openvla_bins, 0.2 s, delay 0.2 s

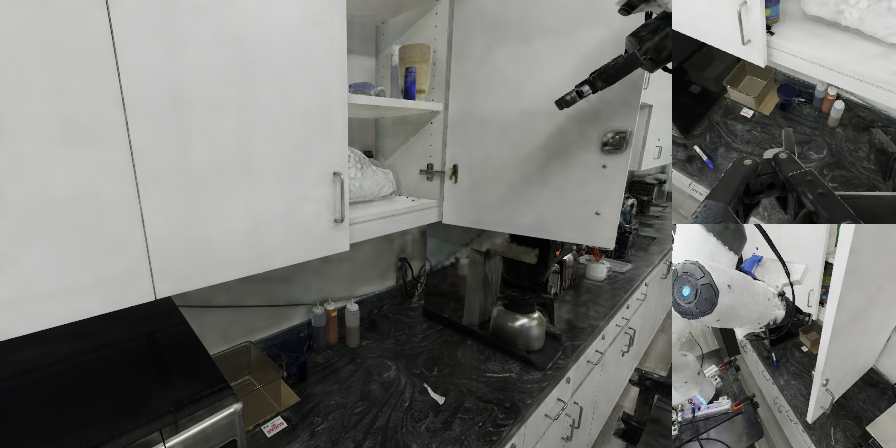R 416 -222 589, -73 49 48, 41 -25 88, 57. Camera 685, -2 -97 -23

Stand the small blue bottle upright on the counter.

110 117 138 132 146 136 161
